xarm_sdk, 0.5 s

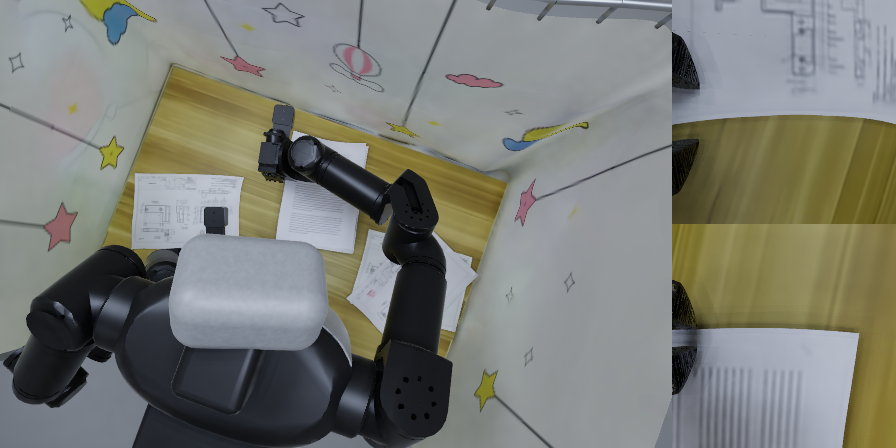R 327 116 23, 0 -1 -100, 20 -98 1, 12. L 108 186 12, 23 8 -97, 30 -95 -1, 38. Camera 176 -77 1125, 7 2 -100, 33 -94 0
right.set_servo_cartesian([327.0, 115.6, 22.6, 179.7, 0.0, 11.5])
right.set_gripper_position(112)
left.set_servo_cartesian([107.8, 186.0, 12.3, -179.6, -14.1, 17.4])
left.set_gripper_position(352)

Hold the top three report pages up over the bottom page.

right.set_servo_cartesian([327.0, 115.7, 22.6, 179.8, 0.0, 11.6])
right.set_gripper_position(0)
left.set_servo_cartesian([107.1, 186.8, 15.0, -179.8, -14.0, 17.5])
left.set_gripper_position(340)
